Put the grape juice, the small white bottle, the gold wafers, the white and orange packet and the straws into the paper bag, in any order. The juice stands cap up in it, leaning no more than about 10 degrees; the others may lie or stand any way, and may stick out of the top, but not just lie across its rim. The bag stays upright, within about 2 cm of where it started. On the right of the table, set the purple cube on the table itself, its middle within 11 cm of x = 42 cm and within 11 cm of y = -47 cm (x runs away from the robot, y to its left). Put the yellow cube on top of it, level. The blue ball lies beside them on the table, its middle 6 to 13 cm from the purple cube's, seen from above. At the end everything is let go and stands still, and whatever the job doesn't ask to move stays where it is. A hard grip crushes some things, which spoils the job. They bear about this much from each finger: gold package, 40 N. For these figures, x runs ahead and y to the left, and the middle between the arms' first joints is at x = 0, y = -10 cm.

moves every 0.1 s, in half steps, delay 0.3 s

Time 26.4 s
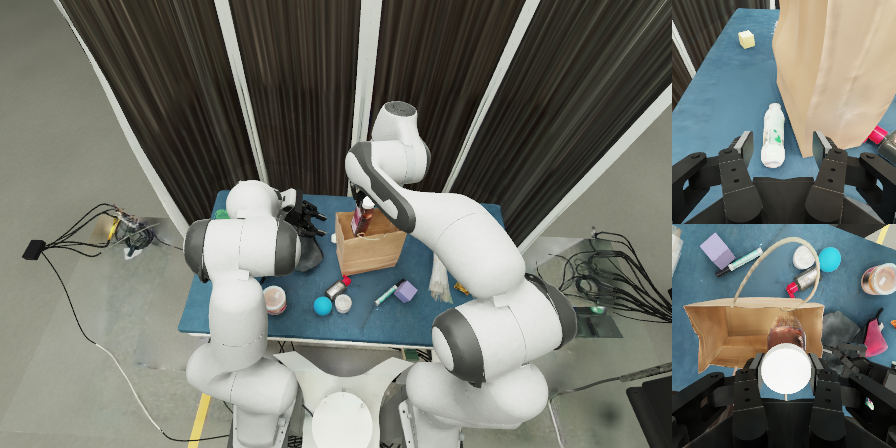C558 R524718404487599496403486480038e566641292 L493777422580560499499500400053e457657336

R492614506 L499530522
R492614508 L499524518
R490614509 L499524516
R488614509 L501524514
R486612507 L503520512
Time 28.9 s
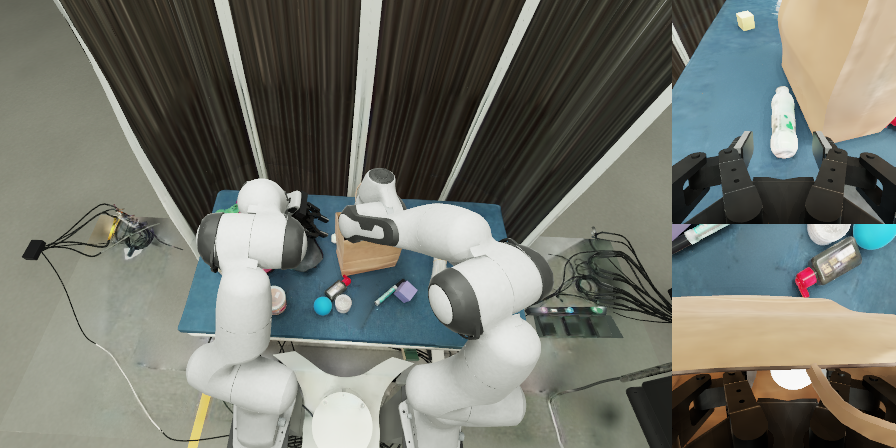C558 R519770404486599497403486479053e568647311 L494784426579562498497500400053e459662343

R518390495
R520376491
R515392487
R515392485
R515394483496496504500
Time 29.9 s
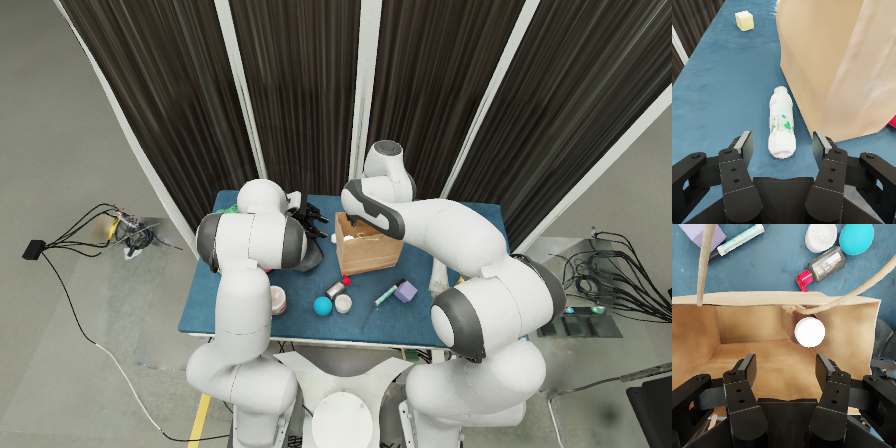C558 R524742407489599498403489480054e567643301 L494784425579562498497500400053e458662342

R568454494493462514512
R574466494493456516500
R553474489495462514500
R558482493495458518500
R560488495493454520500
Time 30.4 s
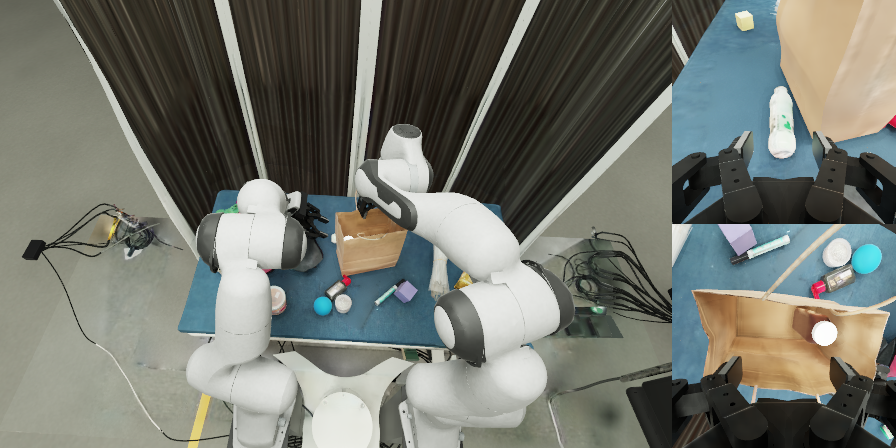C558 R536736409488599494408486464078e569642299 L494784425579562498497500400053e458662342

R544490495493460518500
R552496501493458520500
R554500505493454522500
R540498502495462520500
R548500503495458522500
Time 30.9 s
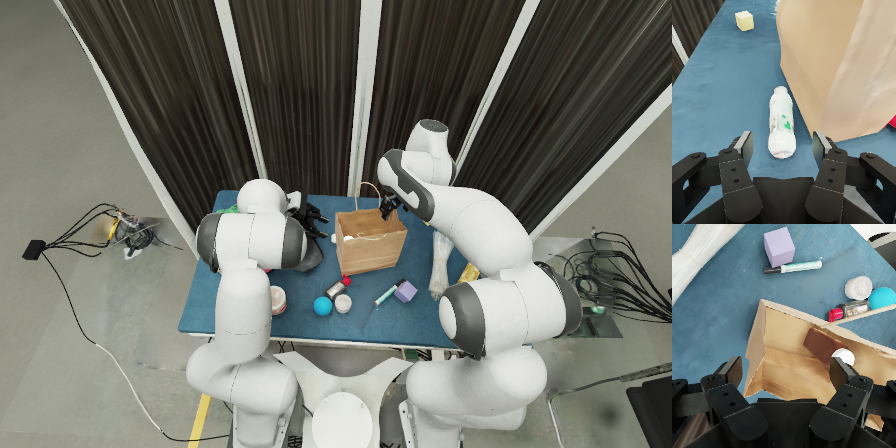C558 R550737409486598488419481445078e571643301 L494784425579562497497500400053e458662342

R556502505495454524500
R542498502495462522500
R550502505495460524500
R556506507497456526500
R542500504497460522500
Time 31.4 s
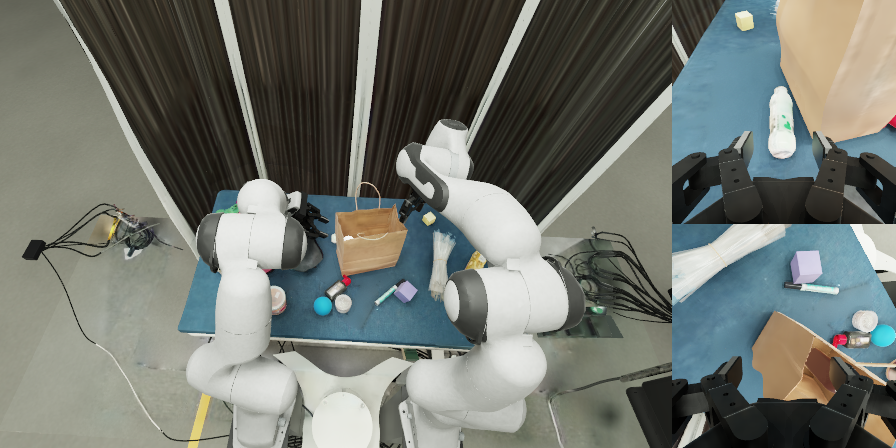C558 R563741410482596481437474427078e575645307 L494784425579562498497500400053e459662342

R552504505497458524500
R558506505497454526500
R546500505499462522500
R556506507499460524500
R564510506499456524500
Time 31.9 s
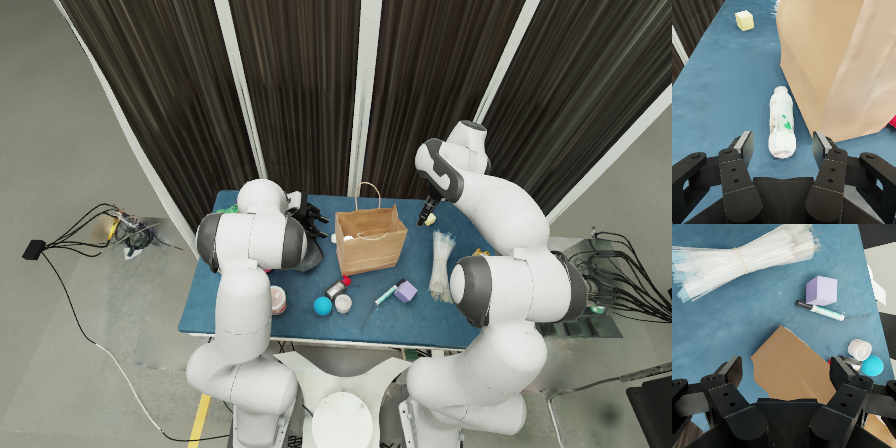C558 R574745410478594475456468416078e579647312 L494784426579562498497500400053e459662342

R550504505499460522500
R558508507499458524500
R564510506501454526500
R550502505501462522500
R558508507501460526500
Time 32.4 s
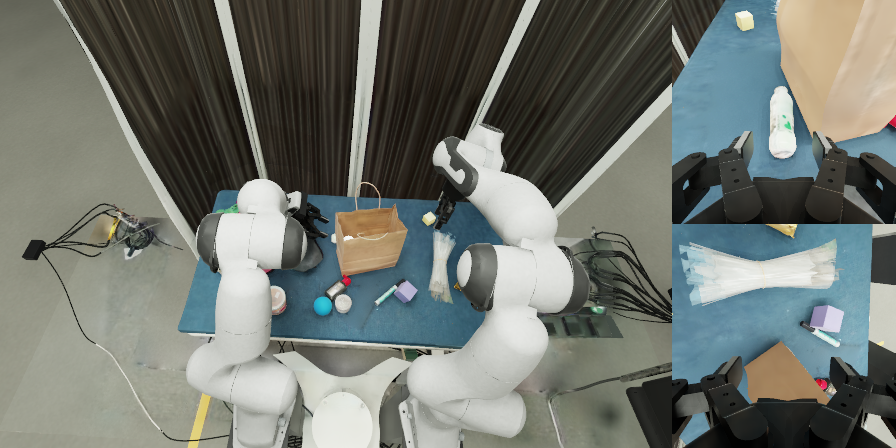C558 R587751411474591469481463409078e585652319 L494784426579562498497500400053e459662342

R562510506502456528500
R550504507501462526500
R559508509502460528500
R565512508504458530500
R550504507503464526500
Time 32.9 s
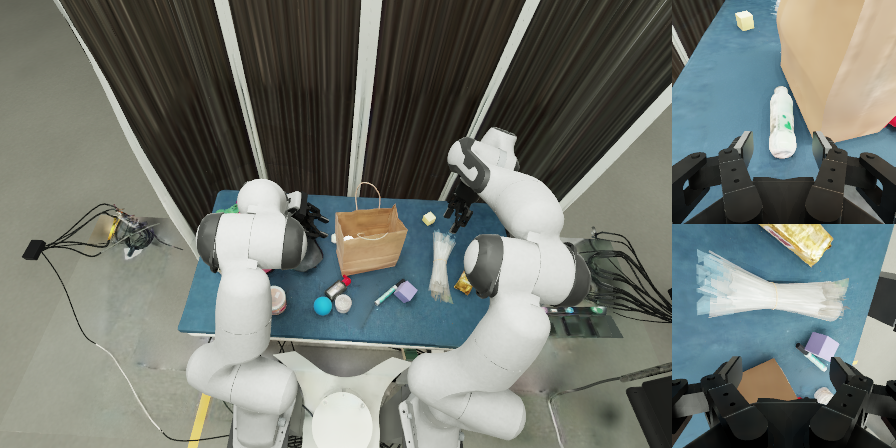C558 R597756411472589463503463407078e591657325 L494784426579562498497500400053e459662342

R557510509504462530500
R563512508504458532500
R551504509504464528500
R557510511506464532500
R563514510506460534500
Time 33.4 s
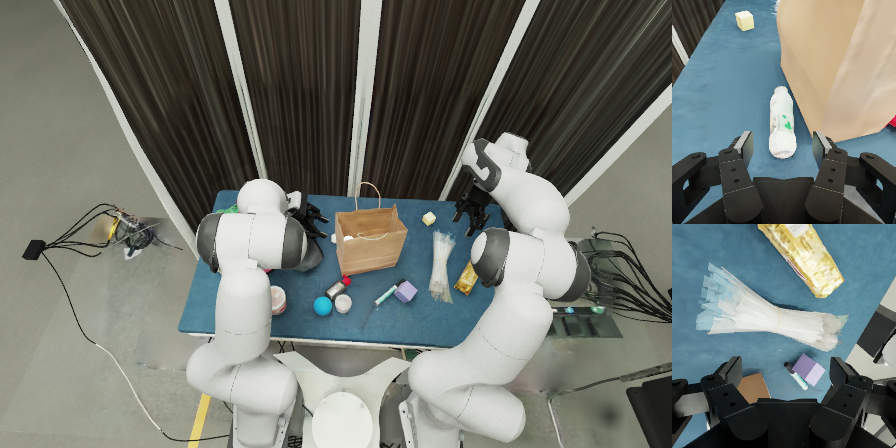C558 R609763411470585457526465410078e598664331 L494784426579562498497500400053e459662342

R551504509506466530500
R557510511506464534500
R563516510506462536500
R551506511508466532500
R555514513508466536500
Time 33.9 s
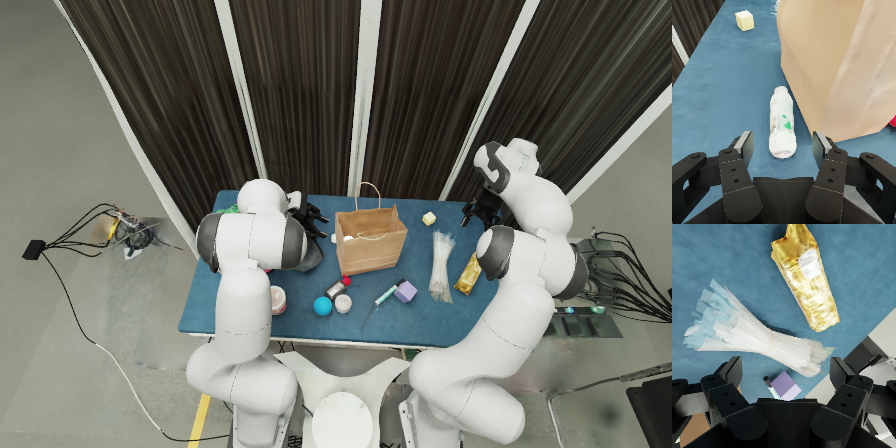C558 R620770411468582452547470417078e604674337 L494784426579562498497500400053e459662342

R557516511508466538500
R549508511508468534500
R545510511510472533500
R539506512510474531500
R533500512510476529500
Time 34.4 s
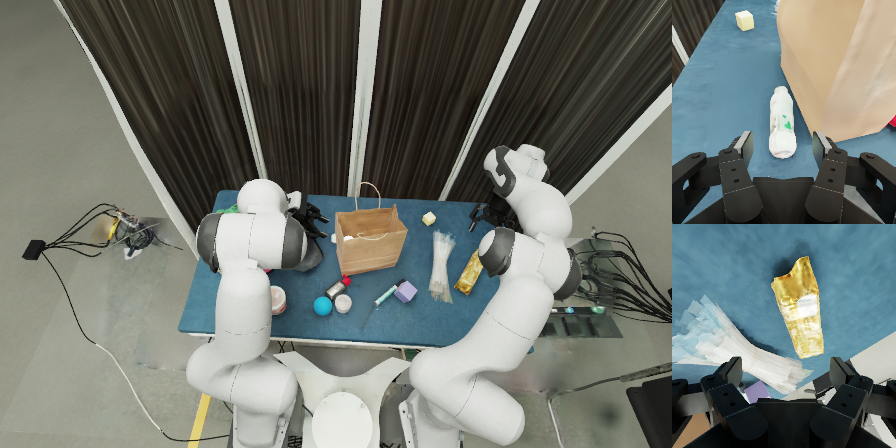C558 R632778410466577446568480429078e611688343 L494784426579562498497500400053e459662342

R527494512509480526500
R521490511509484524500
R515488509509486524500
R510486507509486522500
R500500500500500500500
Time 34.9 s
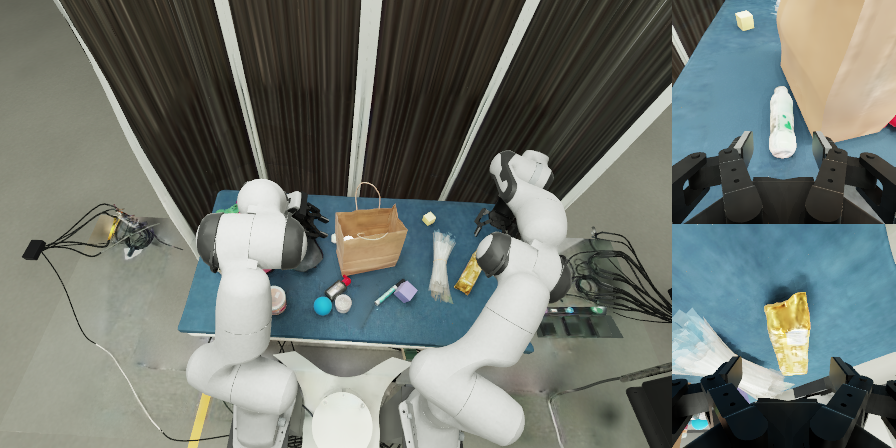C558 R637784411465574443576488437078e613699346 L494784426579562498497500400053e459662342

R500500500
R498494500
R496486502
R496478502
R496474504
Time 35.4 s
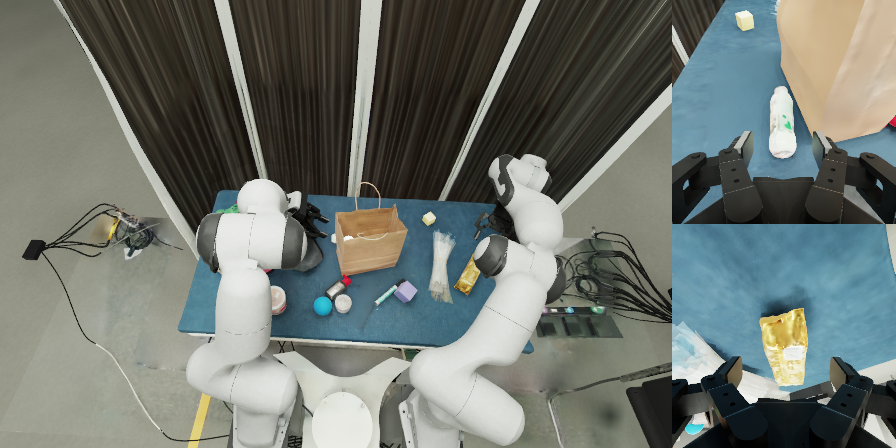C558 R638789410466573441576485437078e614703347 L494784426579562498497500400053e459662342

R496474504
R496474504
R494486498507494512500 L512524499500498500500
R492500492509490518500 L526548501500496500500
R489518485511486525500 L540570502
R485534477512484531500 L548584501500494500500
R482544473510488527500 L550584503
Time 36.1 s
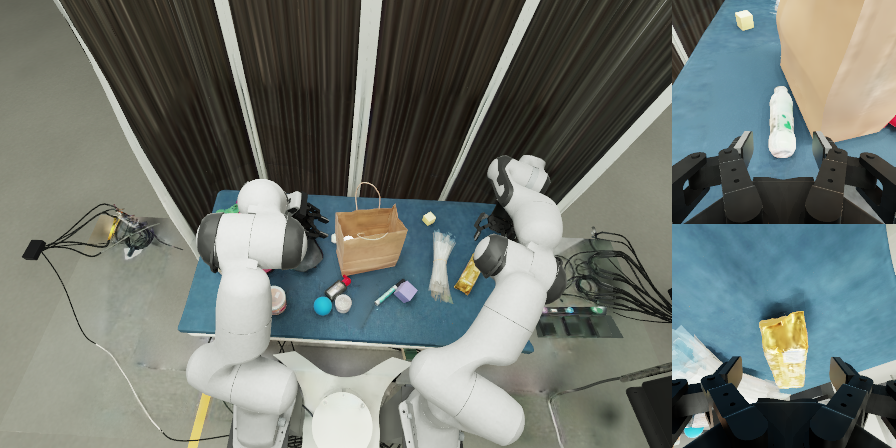C558 R638789410466574442578488439078e614703347 L495787425579562498498499400053e460664344

R479550475509492524500 L548576505
R479544479507496518500 L537556508
R481536481505500516500 L527538510
R483520487505500514500 L517520513
R486508493505500514500 L511510511
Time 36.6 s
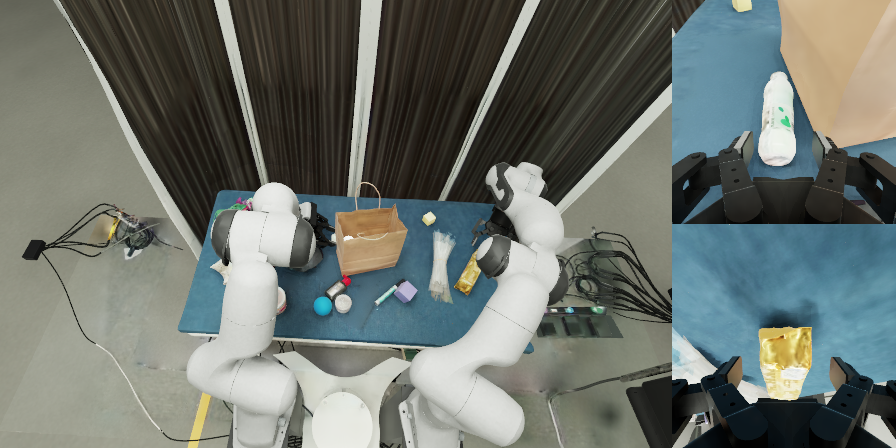C558 R637798406464572441583496444078e615702346 L503801424578562498500497400053e463670349

R486500499507500512500 L507504510
R488498501507500512500 L506502508
R488496503507502512500 L506502508
R488494501507502512500 L506502508
R488494501507502512460 L504502506504500498460
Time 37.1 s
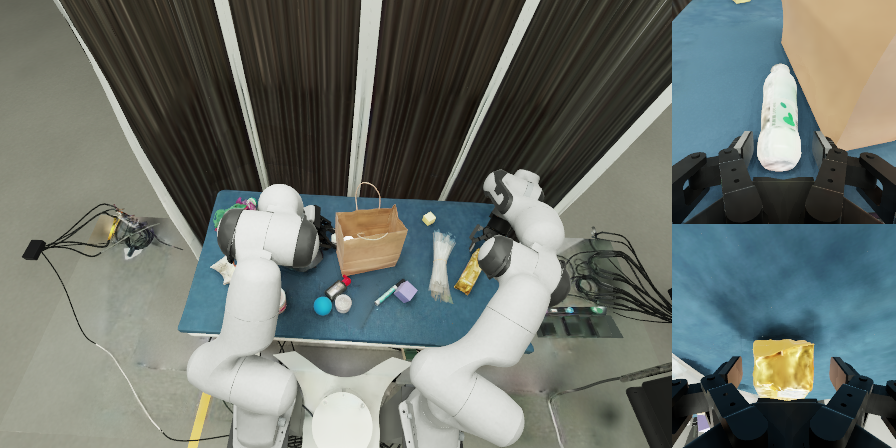C558 R636801405464572441583496444078e616702346 L504803425578562498500498400053e464672350

R488494501505500512460 L502502504502500498460
R490494499505500510460 L500502502502500498460
R494494496502502508460 L500504496500500500465
R498496494502502504460 L500504494500500500466
R502498496500502502460 L500504494500500500466
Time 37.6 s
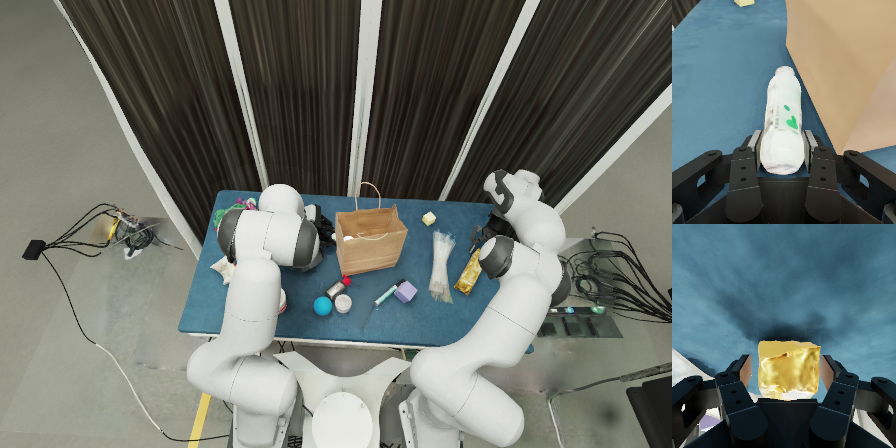C558 R635801405462572442583500445048e616702346 L505803426579562500500500400035e464672351

R506498496500502502460 L500504494
R508498496500502500460 L500504494
R508468498 L500474494
R508438498 L500444494
R510410497 L500414494
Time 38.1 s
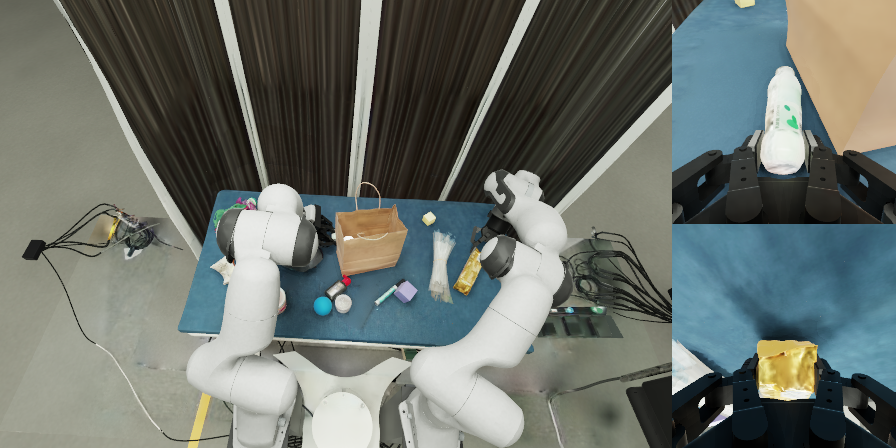C558 R634800405460572443583502444041e616701345 L505803426579561500500500400035e464672350

R512386499 L500386494
R516400505 L498392492
R521424509 L495412486
R500500500500500500490 L500500500500500500490
R500500500 L500500500
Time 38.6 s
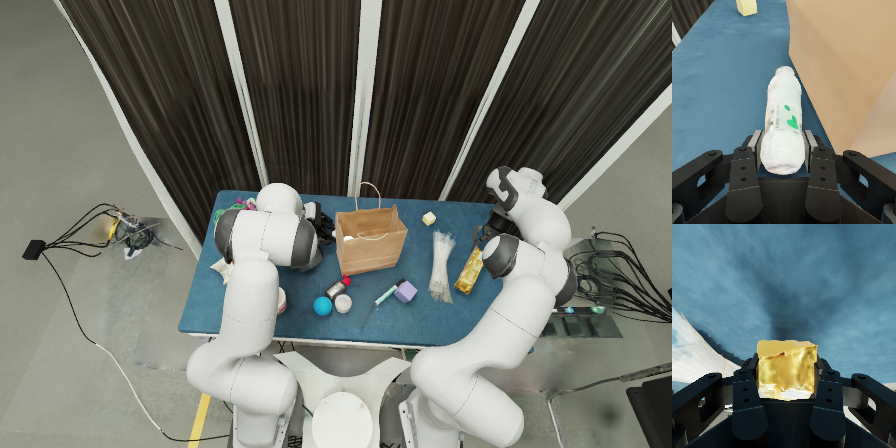C558 R632792403458570442583503444041e616697344 L506795428579561502500503400035e463670349

L500506502
L500492506
L501478514
L499474516
L499474516
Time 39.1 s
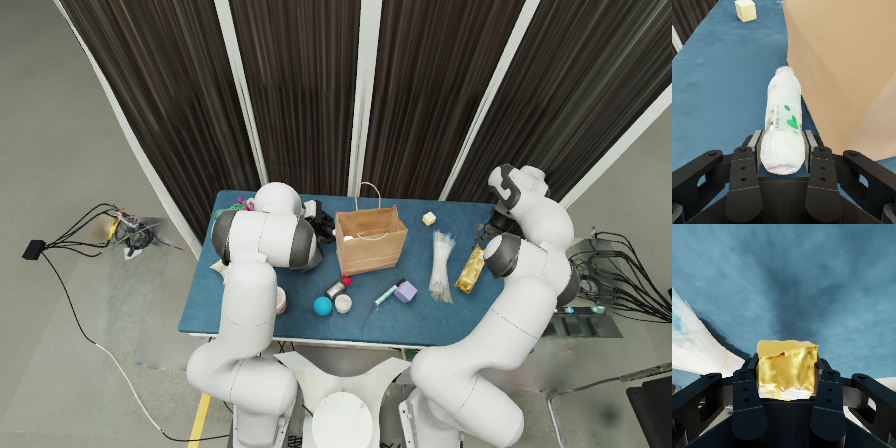C558 R632791403458570442583503444041e616695343 L506797426579561501500501400035e463668348

L499476514
L499478510
L496482504
L496486500
L498488496
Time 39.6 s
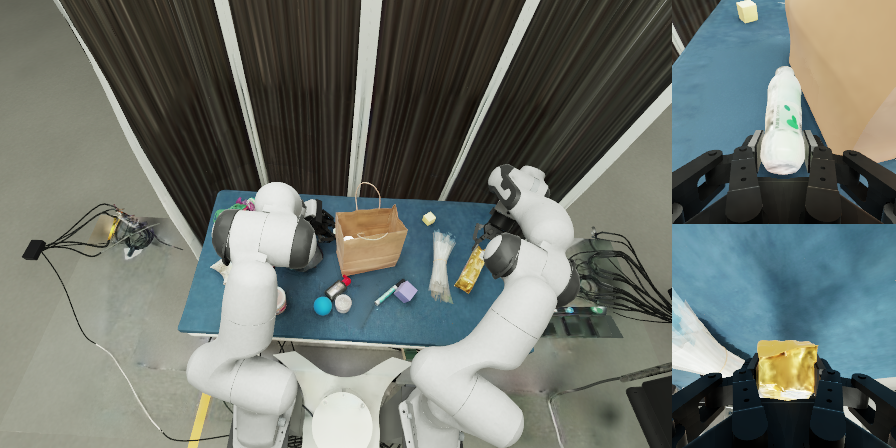C558 R632791403458570442583503444041e616695343 L506795428579561502500503400035e463669348

L500488494
L502490492
L501494490
L499498490
L499502490
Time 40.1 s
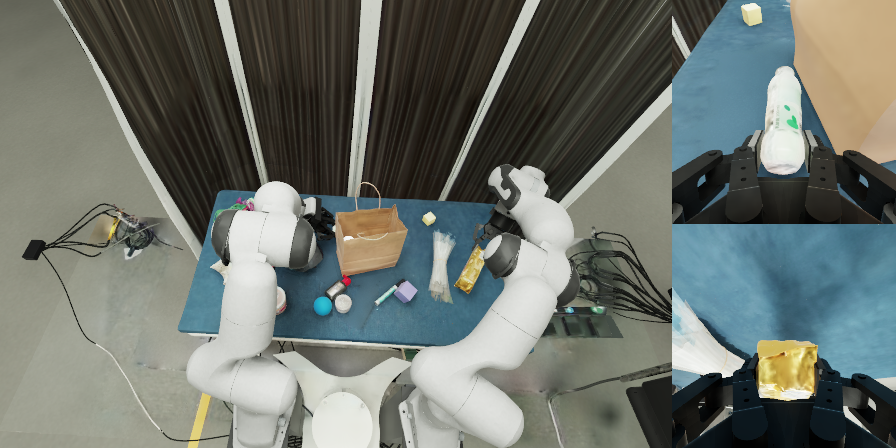C558 R632791403458570442583503444041e616695343 L506794429579561502500503400035e463668347

L498502492
L500502494
hold
hold
hold
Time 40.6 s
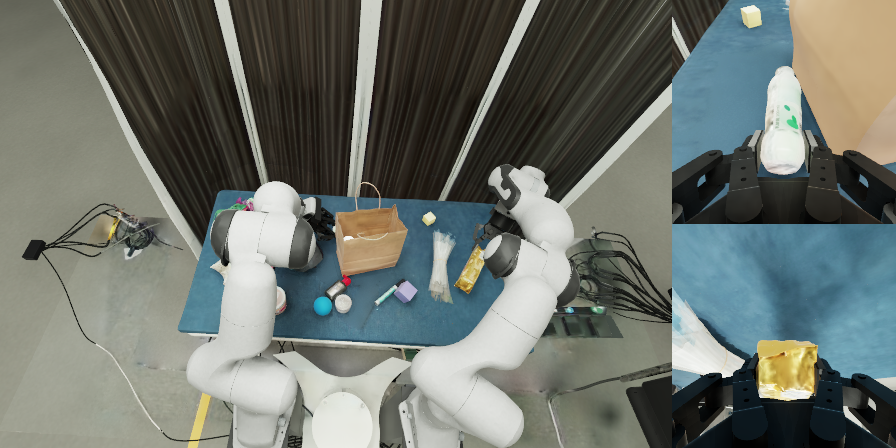C558 R632791403458570442583503444041e616695343 L506794428580561502501502400035e463668347

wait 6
R491484490 L476478505508504508490
R485468481 L456456508517510513490
R481454475498502498490 L441434513523514519490
R475438475498504496490 L433420512527514520490
R473430480500506492490 L434420508527516520490
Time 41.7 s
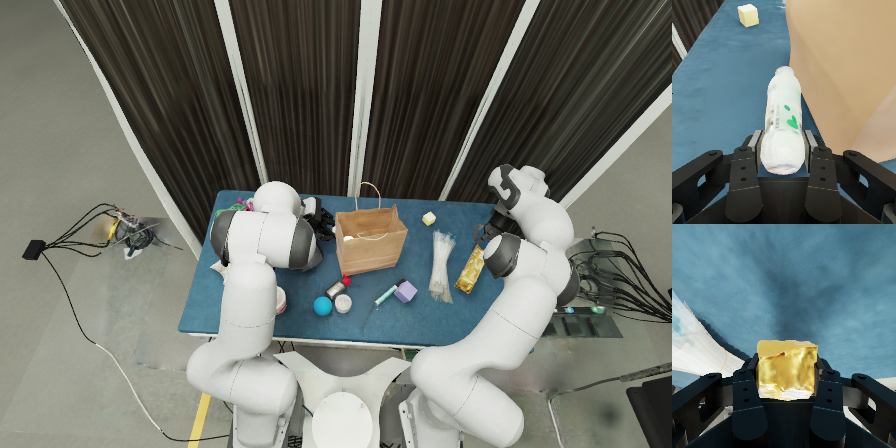C558 R632792402458570442583503444041e616694343 L504793428578563501498504400035e462666345

R469408486497514480490 L428412502531520524490
R467390490492522470490 L424404498534524528490
R463374492488528461490 L422394494536528532490
R464366494486530457490 L421384490538530532490
R459364492485532455490 L429378482536532532490
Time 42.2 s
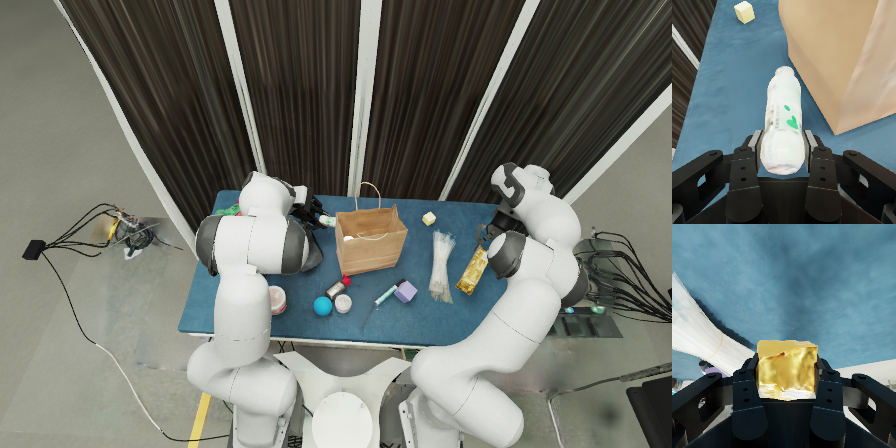C558 R631782398458570442579497439041e614685339 L490777431568573503485517403035e459657336

R456364493483532455490 L437376476536532532490
R451368491483532455490 L450374467534534532490
R450370493486534457490 L460372460532534532490
R448374495486534457490 L479372451530534532490
R448376497488536457490 L495370444528532532490
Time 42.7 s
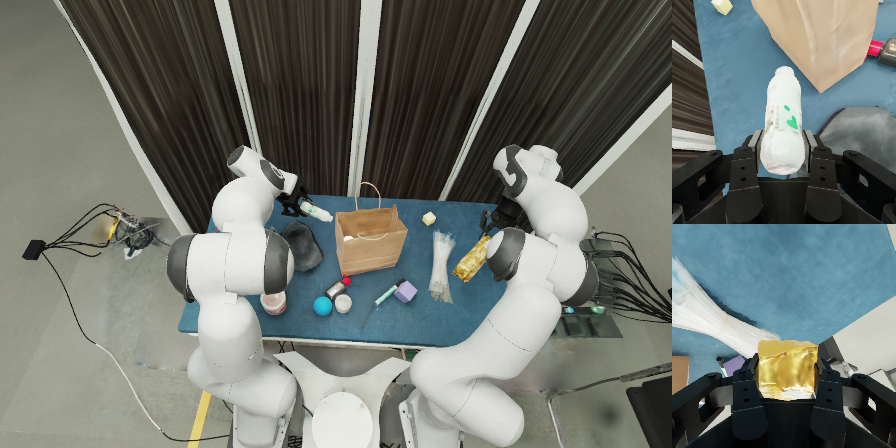C558 R628760398465575444562473426041e607671333 L475754429551586506461529413035e453647318

R444378497488536457490 L523376439526532533490
R440380499488536457490 L544380433524532533490
R434382502490536457490 L574394434522534533490
R430382506490536457490 L592408435518536533490
R432392510492534460490 L599432448516534531490
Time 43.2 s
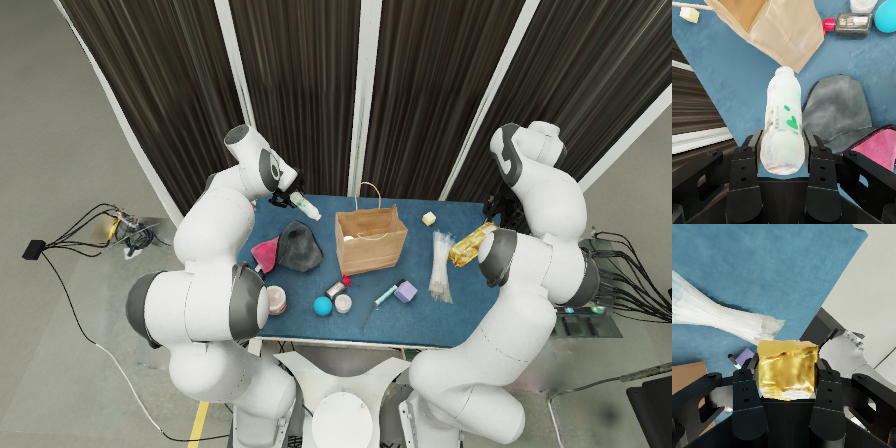C558 R620737398473579445531453418041e597660327 L474728418530595512434530431035e446641296

R437402512494532464490 L598454462512530527490
R441416513494528468490 L591470477509526526490
R441424513494528470490 L590480489507524526490
R439426514494528470490 L590482497507524526490
R437428516496526470490 L594482505505524526490
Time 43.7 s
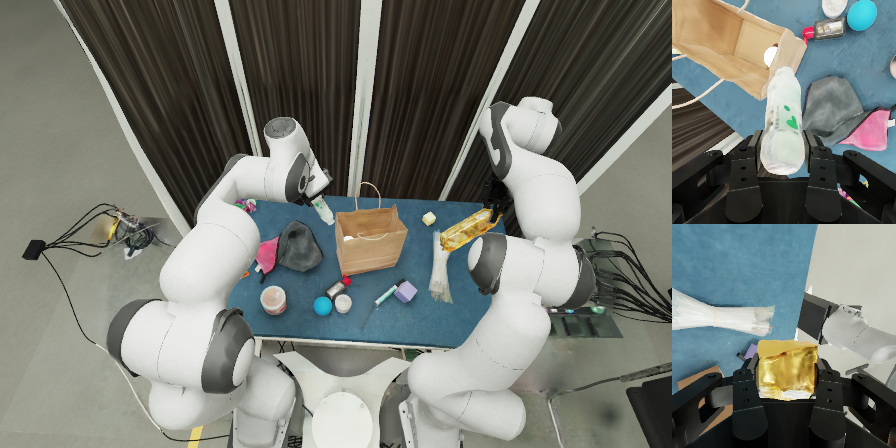C558 R611720399480582446503445416041e591656324 L492717408514598516417521448035e444640285

R437432514496524472490 L601488514503526526490
R439436512497522474490 L606496524503526526490
R446444509497518478490 L600504532501522524490
R462458506499514484490 L594510537499520522490
R476470505499508490490 L584512537499518520490
